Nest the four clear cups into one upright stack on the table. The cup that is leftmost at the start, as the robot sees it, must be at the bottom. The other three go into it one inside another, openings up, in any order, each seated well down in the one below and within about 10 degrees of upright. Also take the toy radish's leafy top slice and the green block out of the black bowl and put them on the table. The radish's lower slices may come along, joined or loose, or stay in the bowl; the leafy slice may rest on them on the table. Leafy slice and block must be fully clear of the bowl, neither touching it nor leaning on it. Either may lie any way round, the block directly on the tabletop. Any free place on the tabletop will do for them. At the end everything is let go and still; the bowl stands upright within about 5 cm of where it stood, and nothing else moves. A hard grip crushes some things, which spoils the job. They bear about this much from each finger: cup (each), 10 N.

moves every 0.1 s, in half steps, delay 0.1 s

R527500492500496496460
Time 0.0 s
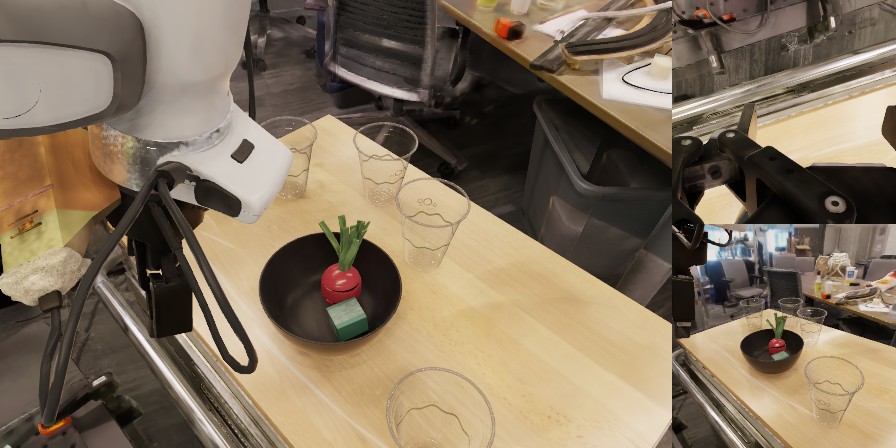C544 R455596324471596504457483589088e378503256

R553500484499494492460
R604500465501488486460
R645500452501482482466
R672502444500480480475
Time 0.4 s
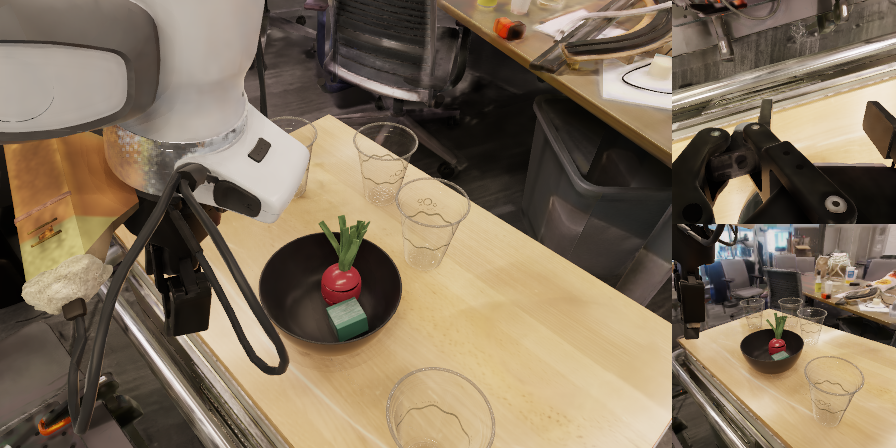C544 R465597321477597504452485586057e381502258

R684504441498478480485
R688508441496478478494
R690510440496476478500
R688516441494476478500
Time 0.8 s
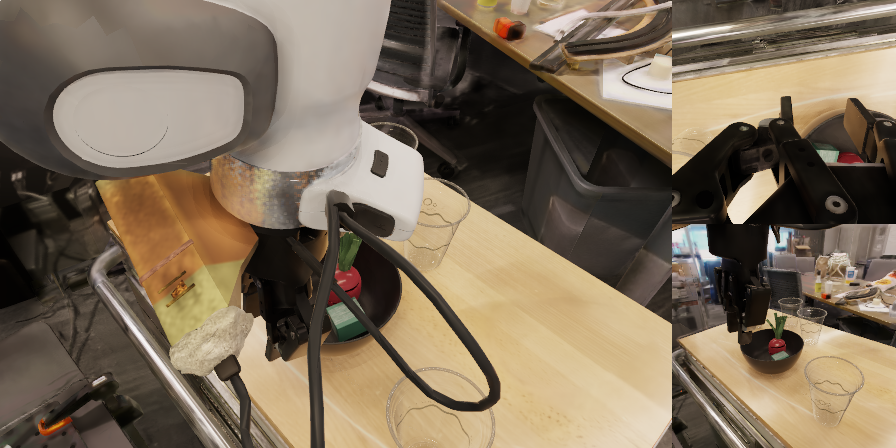C544 R490597313489599503442491581042e392498264

R686520441494476478500
R668528446495480482500
R651536452495484486500
R611540463495490492500
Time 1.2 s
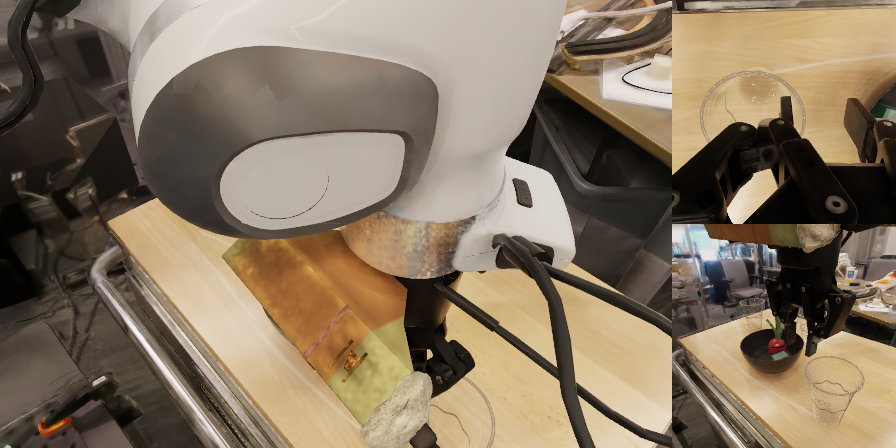C544 R513601305498600502435498576042e405497271

R582542475496494496500
R551528488
R532512497
R520500500
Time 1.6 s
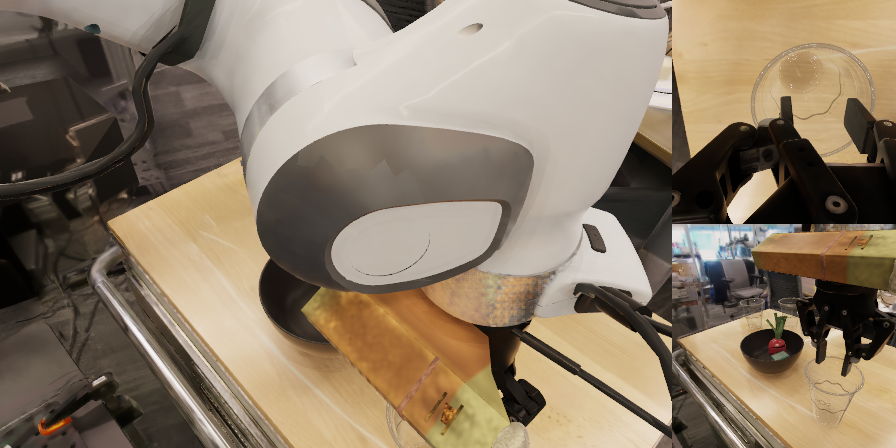C544 R521607302499600498433501574042e413497276

R514494501
R512492499
R510494499
R510494499
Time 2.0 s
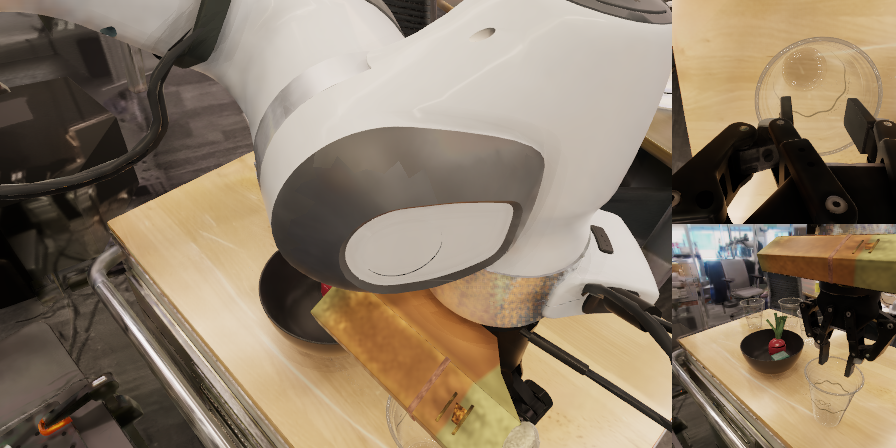C544 R523607302499600499433501574042e414497277

R506498498
hold
hold
hold
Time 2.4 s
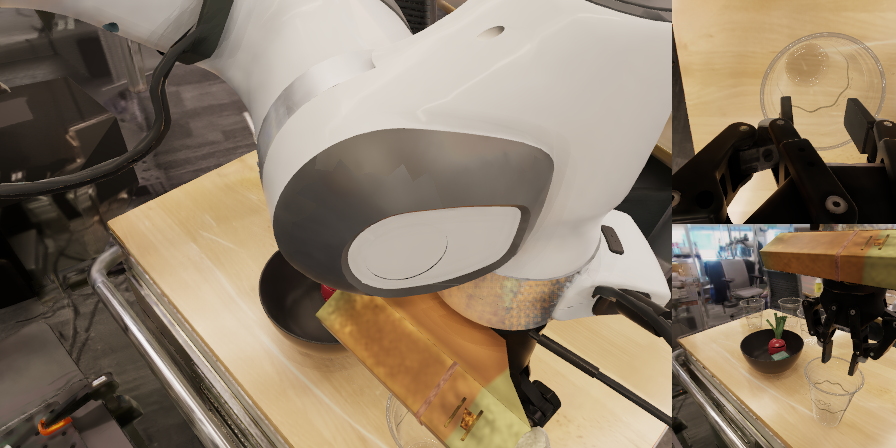C544 R523606302500600500433500574042e414497277

hold
R494518502
R488534505
R486548505
R484558505
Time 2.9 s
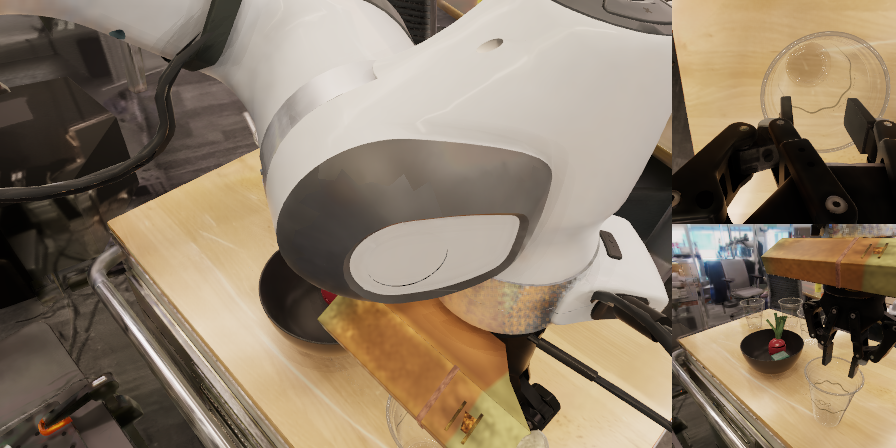C544 R524608302500600500433500574042e415497277

R486554503500498500512
R488546503502498500512
R488534503502500500510
R490526503
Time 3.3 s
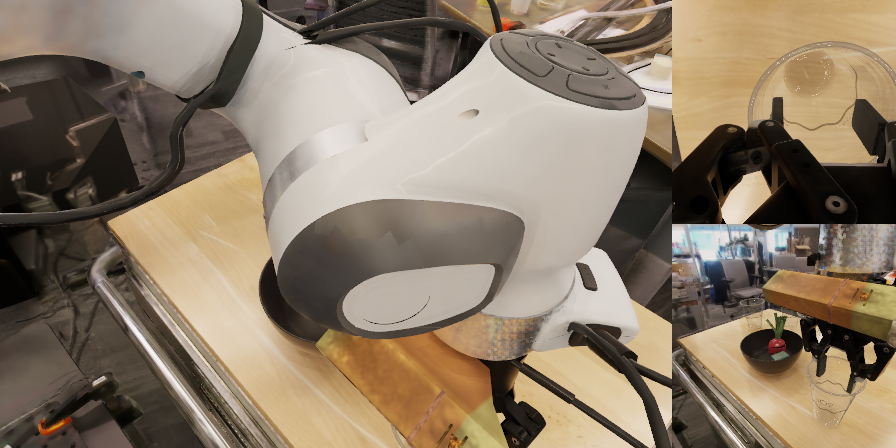C544 R523616302500600500432500574054e418498279

R488516501
R488512499
R488512499
R488510499
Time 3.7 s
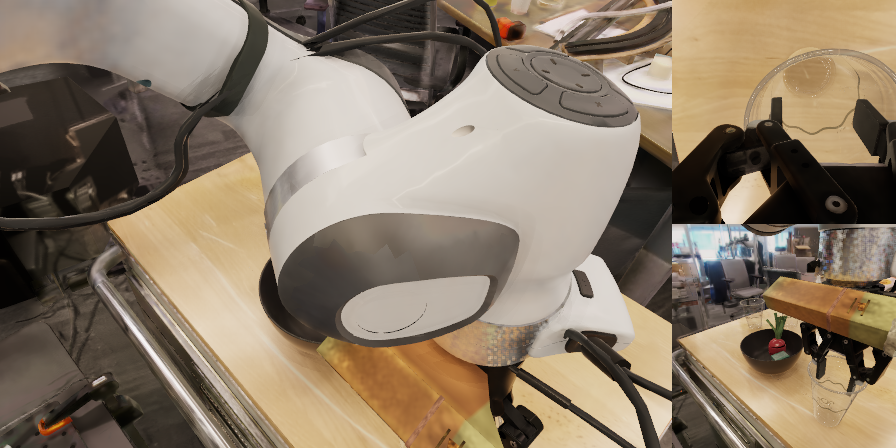C544 R523617303500600500433500574054e419498280

R488510499
R488510499
R488510499
R488508499
R488506499
R490506499
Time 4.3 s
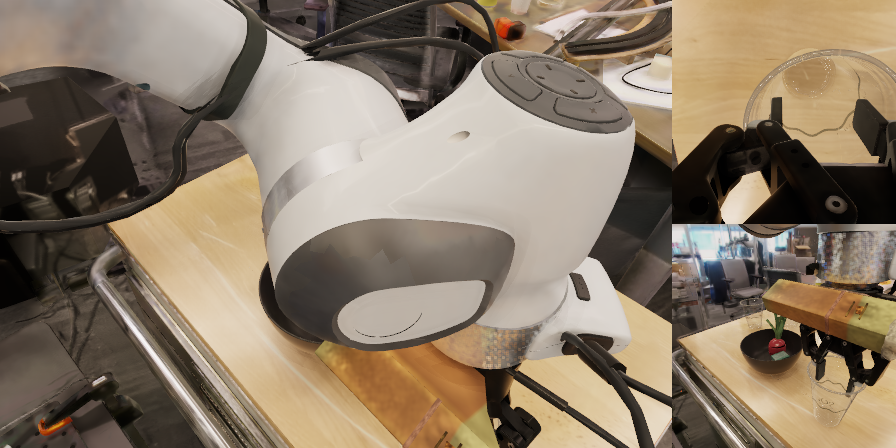C544 R523617303501600500433500574054e418498279

R490506499
R488476501
R488448501
R483396513
R478346526
R470316555
R460306577
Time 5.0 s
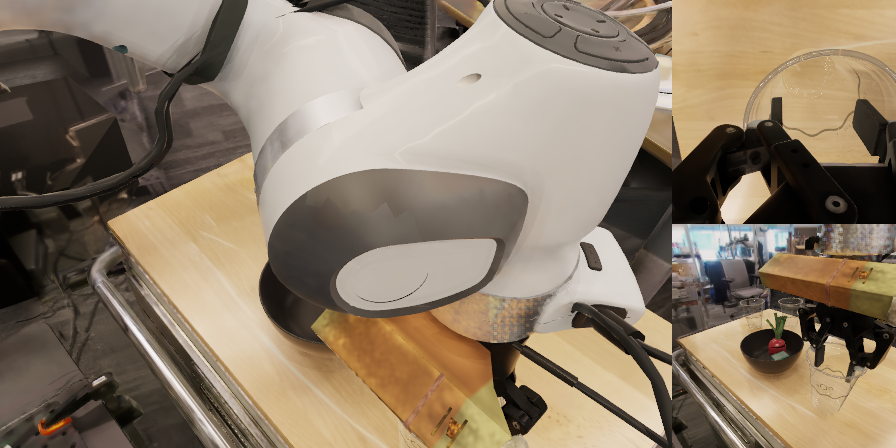C544 R522604306500600502432498573054e413497277

R448328605
R440354621492502501500
R435388636490502501500
R434412646490504501500
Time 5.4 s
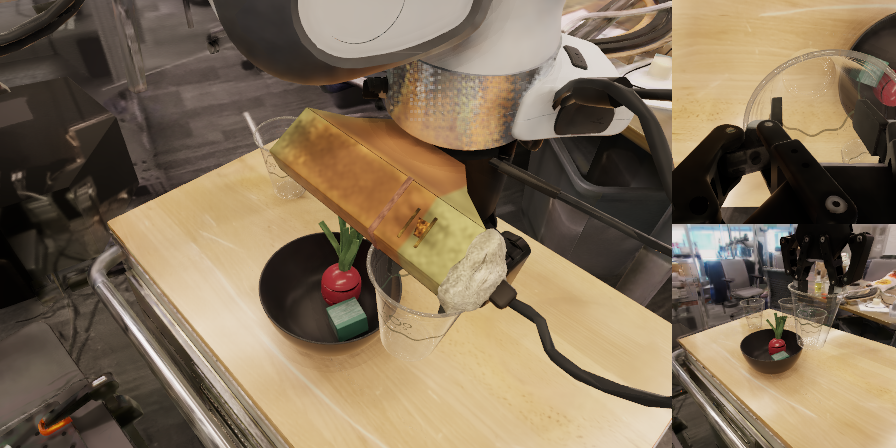C544 R515582324501600504431498572054e406496274

R434436652492504503500
R432450656492506503500
R435464660494506502500
R435474664494506504500
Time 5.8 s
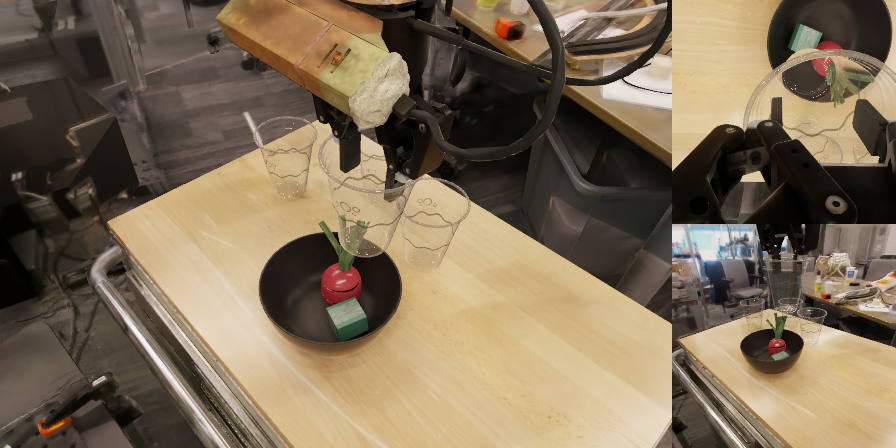C544 R504576348502600503430499572054e406496278

R435484668494506504500
R438488670492506505500
R438492670492506505500
R438496672494506504500
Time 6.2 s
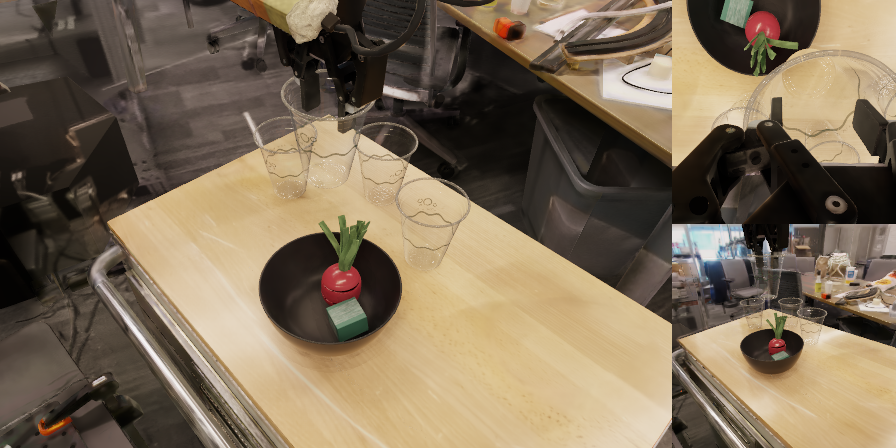C544 R494576374501600503430499572054e410497286

R440504671494506502500
R442512669494506502500
R450524651494506502500
R459534632494506502500
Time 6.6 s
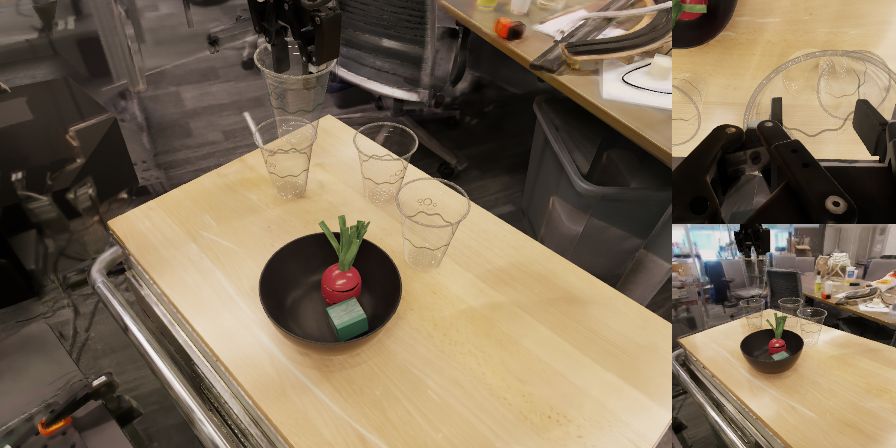C544 R484580398500600502430498572054e416500297

R478538594494506500500
R491538563496506498500
R501520536496506496500
R506500520498506496500
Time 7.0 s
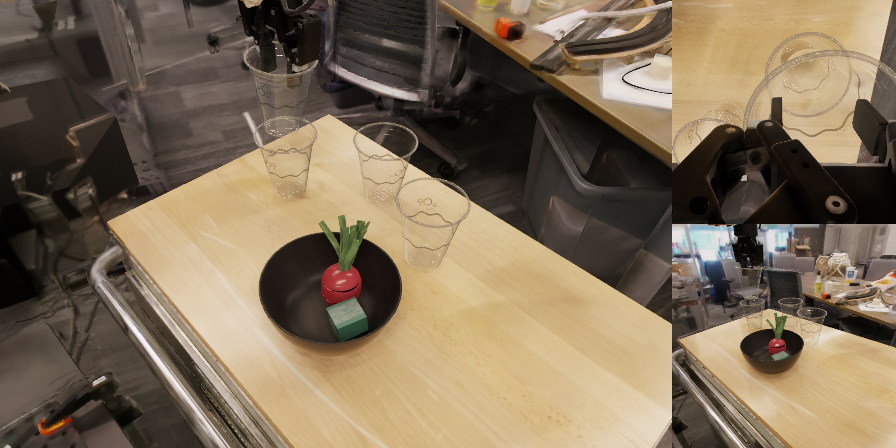C544 R480588409498600501431498572054e420503306

R505486512498506494500
R503478508498504494500
R502480506498504494500
R500482506498504494500
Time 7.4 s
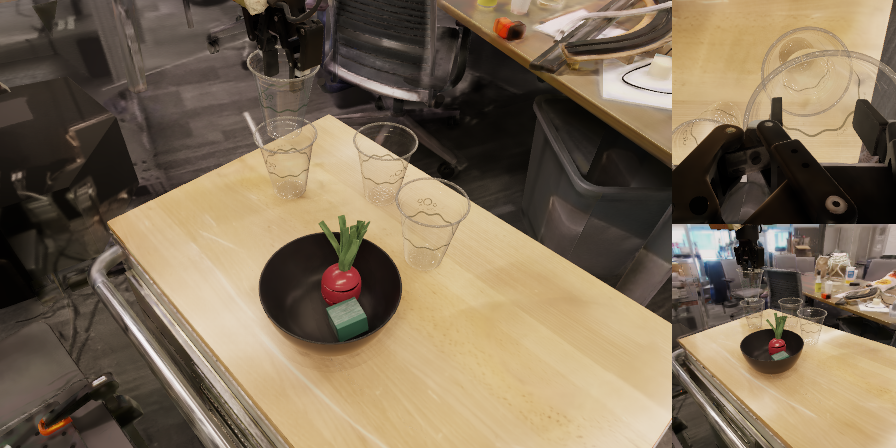C544 R481588410498600501431498573054e421504307

R498484504498504496500
R496490500
R498494496
R498498494
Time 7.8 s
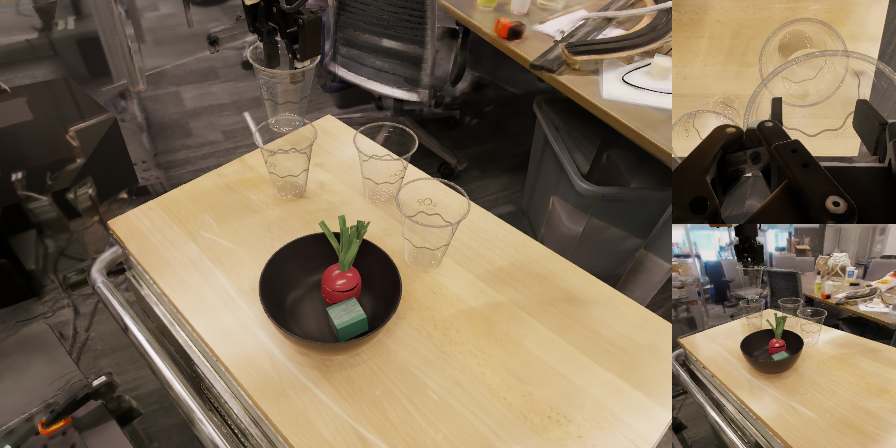C544 R481587411500600501432499574054e421504307

R500500494
R500500496
hold
hold
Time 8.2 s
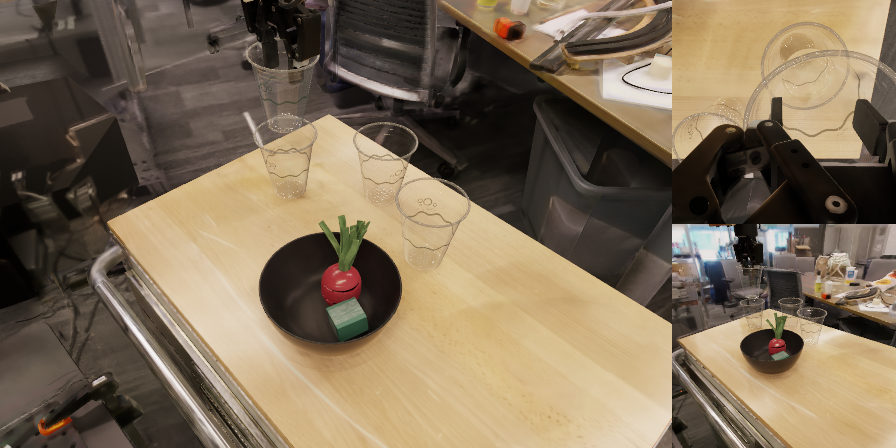C544 R480586411500600500433500574054e421504307

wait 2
R498528500
R494554498
R494590498
R494616500
R496620502
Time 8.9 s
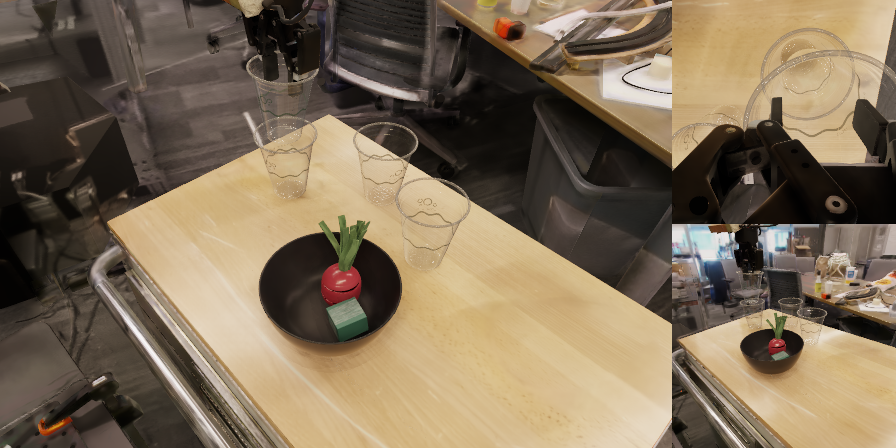C544 R480595410499600499432500574054e422505309

R496614502
R496592500
R498576500
R498554500
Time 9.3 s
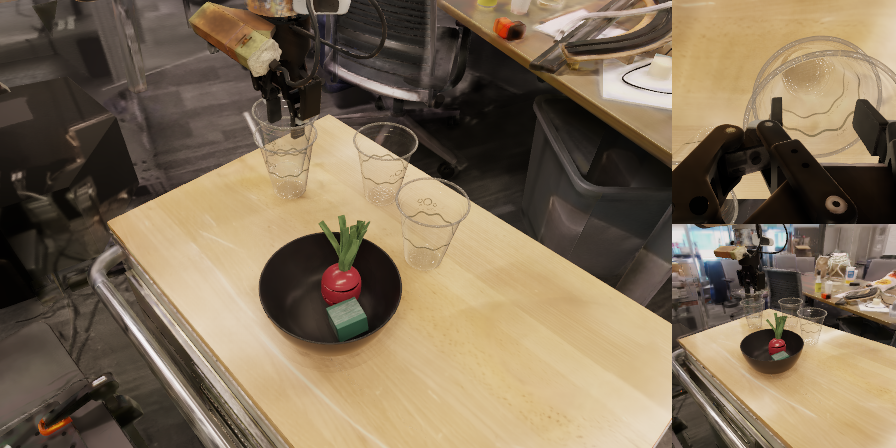C544 R480610410498600498432500574054e424507312

R498540500504500496500
R498524500
R498514500504500496500
R498508500506500496500
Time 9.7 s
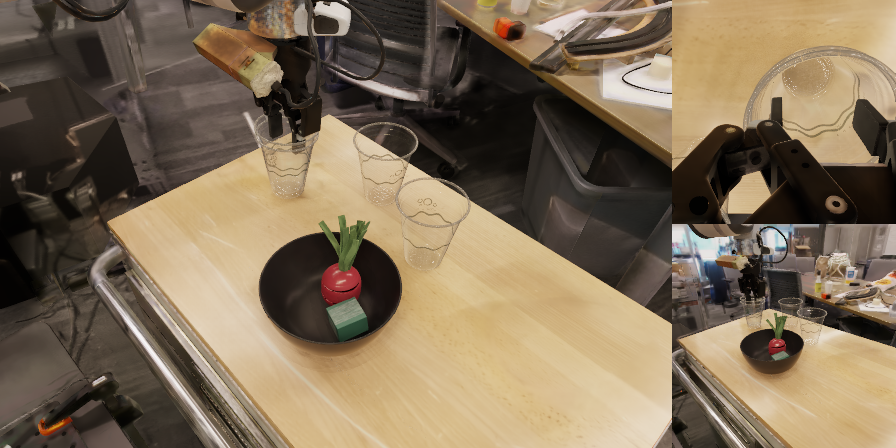C544 R480615410498600498432501573054e425508313

R496506500506500496500
R496506498506500498500
R496506498
R496504496
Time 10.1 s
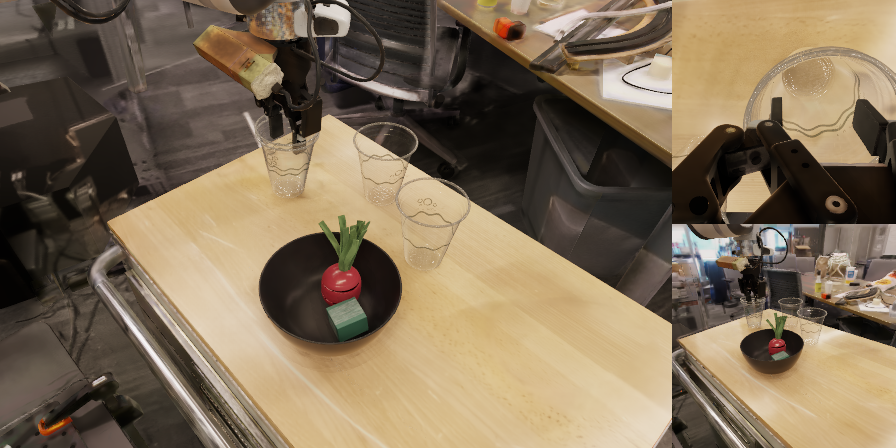C544 R480615411499600499432500573054e425508313

R496502494
R496502494
R496502494
R496502496
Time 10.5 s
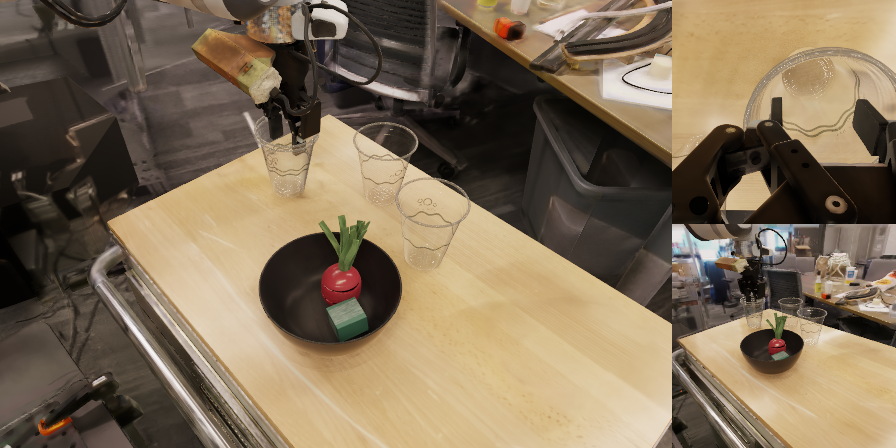C544 R480615411500600500432500573054e425507313

R498500496
hold
hold
hold
R500498500498502500488
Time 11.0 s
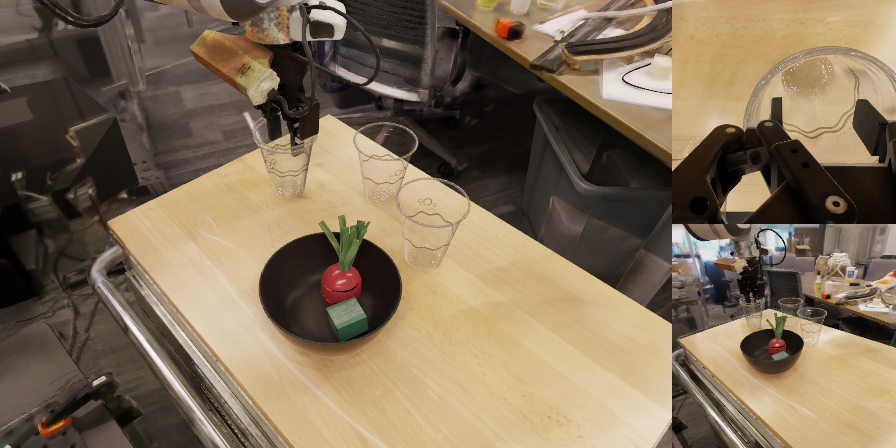C544 R479615410500600500432500573054e424507312

R500496500498502500488
R500472500498502500490
R502446502
R510416501
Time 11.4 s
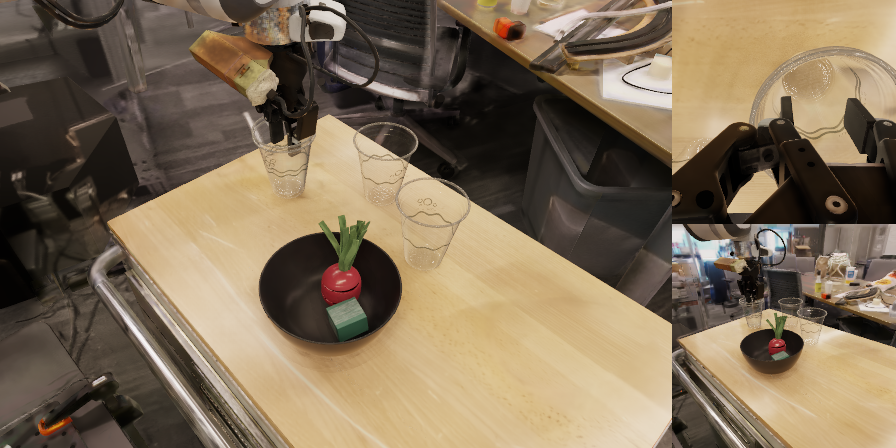C544 R479615410500600500432500574042e424506311

R520394500
R562412497
R604442492
R644476488
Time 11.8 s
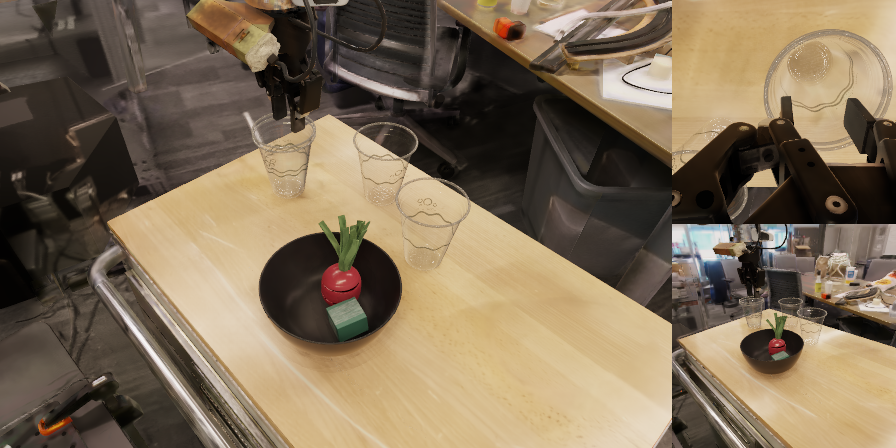C544 R484602409501600501434501575042e424506310

R668500490
R662520499498496504500
R647530508498494506500
R606536515498494506500
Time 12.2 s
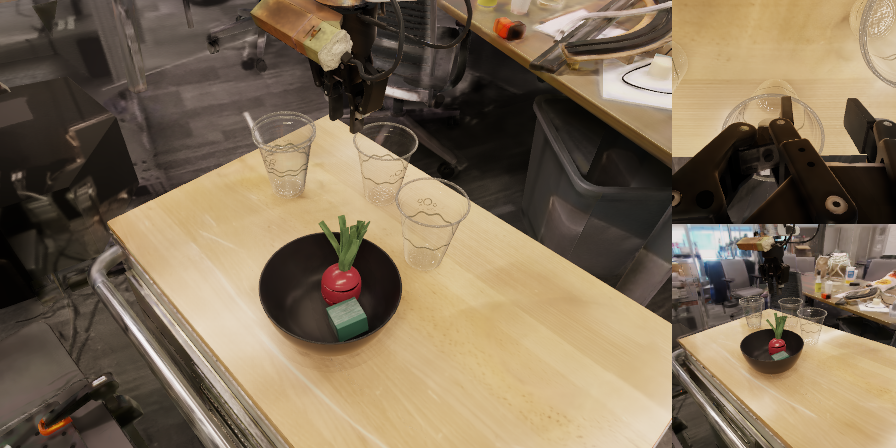C544 R507603404502600500434501575042e431510312

R574538520498494506500
R542524523500494504500
R522510520500494504500
R514498519
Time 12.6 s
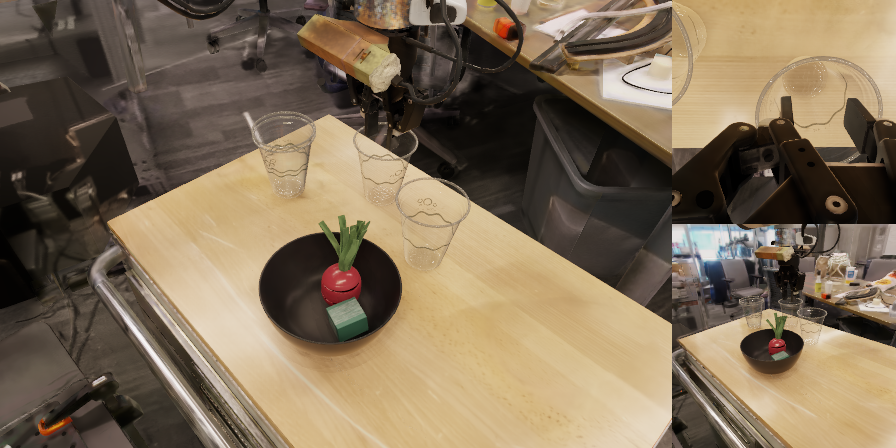C544 R515609404501600499434501575042e437514316

R511492515
R509492513
R509494513
R509496511
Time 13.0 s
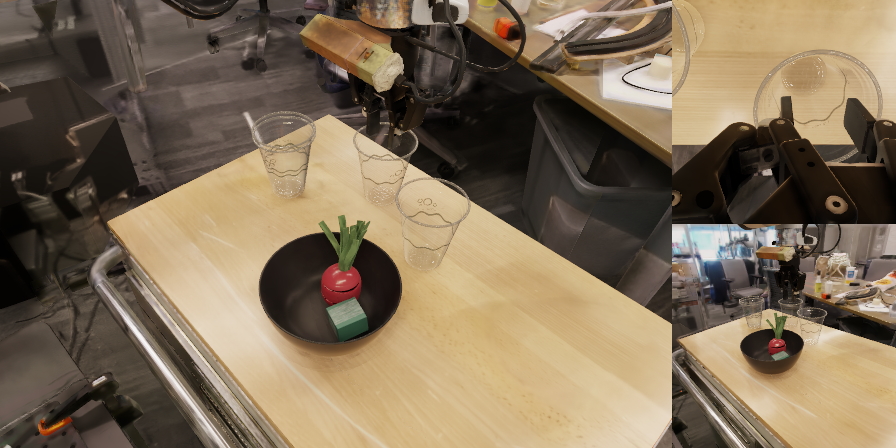C544 R515608405501600500433501574042e437515317

R509500507
R506502503
R504502502
hold
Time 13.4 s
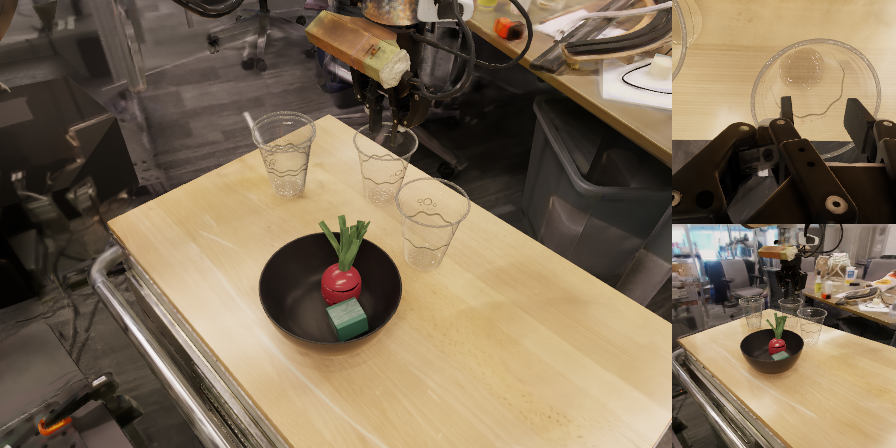C544 R516608407500600500432500573042e438516318

hold
R496498498
R496498498
R496498498
R496498498
R496498498
R496498498
R496498498
R496498498
R496498498
R496498498
R498498496
R498498496
R498498496
R498500496
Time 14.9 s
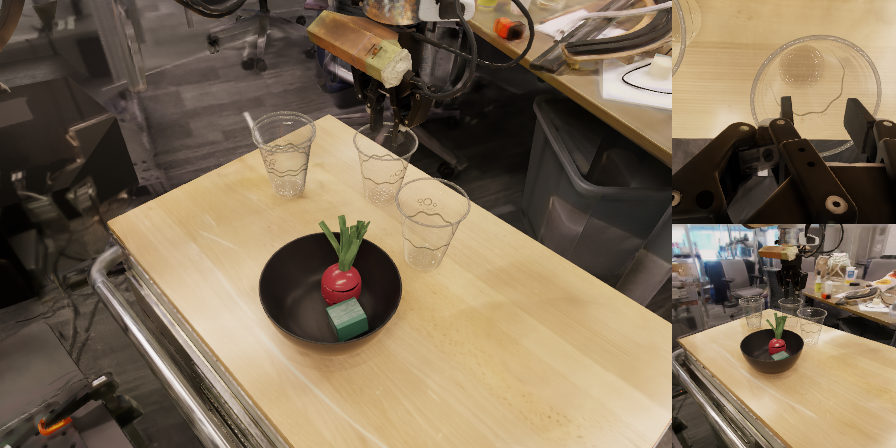C544 R517608407500600500432500573042e439517318

R498502496
R498502496
hold
hold
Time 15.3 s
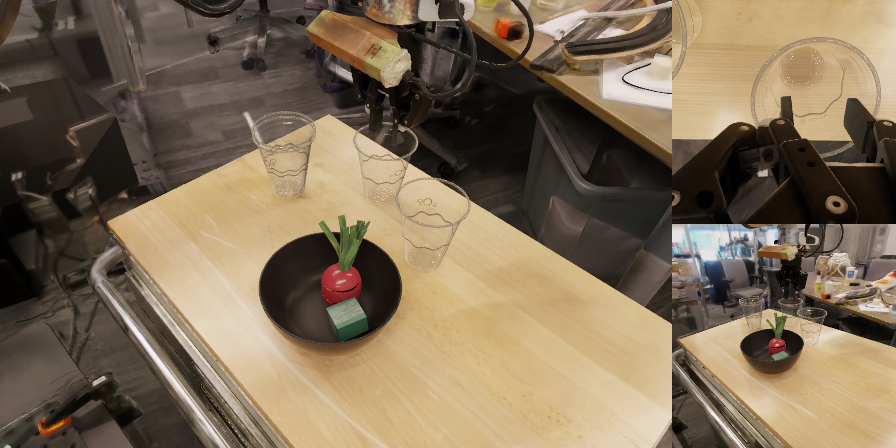C544 R516608406499600500432500573042e439517318

hold
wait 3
R500516500
R500532500
R500542502
